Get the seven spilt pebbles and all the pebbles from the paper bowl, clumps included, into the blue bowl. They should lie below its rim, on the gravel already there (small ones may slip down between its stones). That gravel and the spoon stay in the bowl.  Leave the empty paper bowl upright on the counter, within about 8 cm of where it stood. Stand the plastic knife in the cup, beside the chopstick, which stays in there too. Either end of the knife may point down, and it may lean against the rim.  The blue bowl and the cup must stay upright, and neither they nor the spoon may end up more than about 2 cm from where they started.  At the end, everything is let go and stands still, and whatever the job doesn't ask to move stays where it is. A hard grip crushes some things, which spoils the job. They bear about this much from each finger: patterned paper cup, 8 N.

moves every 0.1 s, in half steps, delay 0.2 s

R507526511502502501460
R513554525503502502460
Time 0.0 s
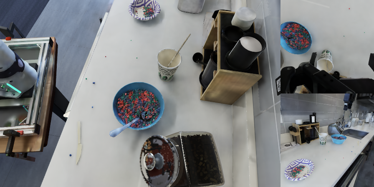C563 R468580369515598487500513599088e340518362

R520580536504504505460
R517570534505504503460
R517576537505504503466
R518576539508504503475
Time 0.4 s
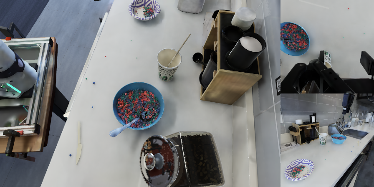C563 R471589372512598487500513599051e344517362

R517584544508506503485
R513568536508506503495
R514572537508506503500
R515574540508506503500
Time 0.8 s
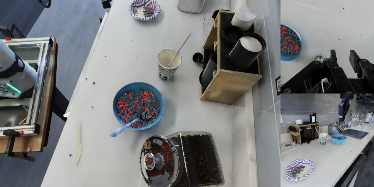C563 R473599376510599489501511599030e350516363

R517584544508506503500
R512566538506504501500
R513570539506506501500
R515574540508506503500
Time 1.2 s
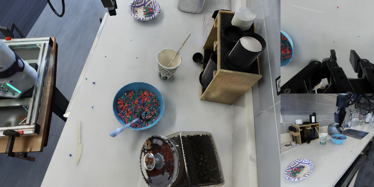C563 R476609380508599490503510599031e356515363

R517584544508506503500
R511568535508506503500
R512572538508506503500
R513574539508506503500
